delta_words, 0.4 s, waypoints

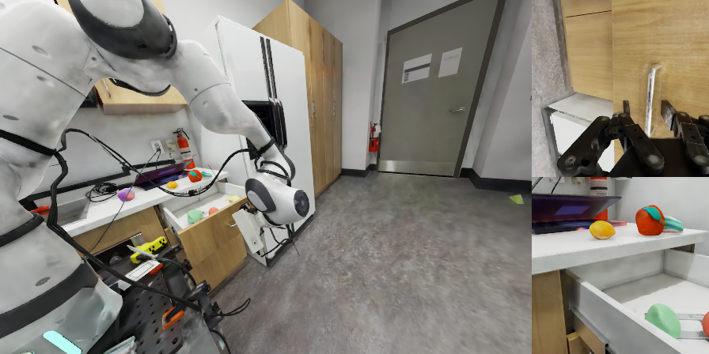R -153 363 544, -63 50 59, -37 -87 34, 45. Camera 452, -5 31 95, 99 15 0

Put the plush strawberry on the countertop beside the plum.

R right 8 up 24 near 10 tipnear 2 tipright 2 close 1
